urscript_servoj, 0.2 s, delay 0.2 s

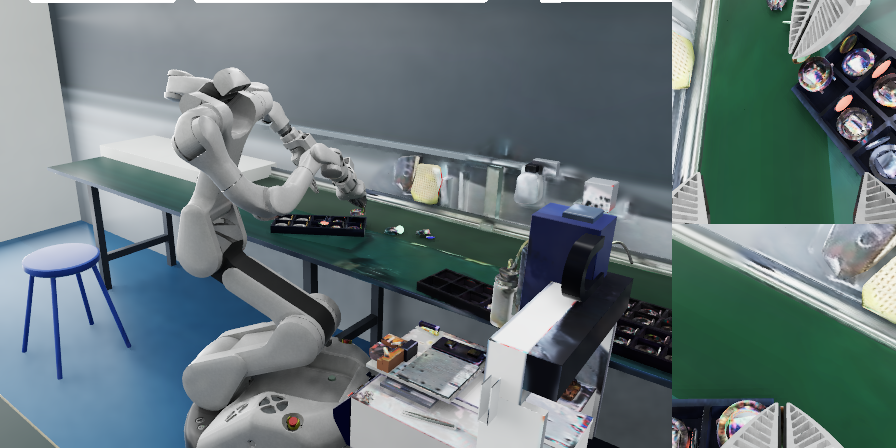R joints -38 16 -73 -94 -8 -61 32, 279 453 98, 9 75 -65, 97 10 24, 2. L joints 171 -15 -68 -167 -13 20 -32, 115 504 163, 54 28 -79, -31 -81 -50, 119. Camera 921 -1608 806, -32 88 -34, 94 34 0
servoj([-0.6574, 0.2715, -1.2806, -1.6444, -0.1422, -1.0704, 0.5618]) # right
rq_move(250) # right
servoj([2.9929, -0.2580, -1.1942, -2.9195, -0.2333, 0.3575, -0.5596]) # left
rq_move(3) # left

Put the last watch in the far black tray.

servoj([-0.6815, 0.2850, -1.3018, -1.6099, -0.1594, -1.0423, 0.5256]) # right
rq_move(255) # right
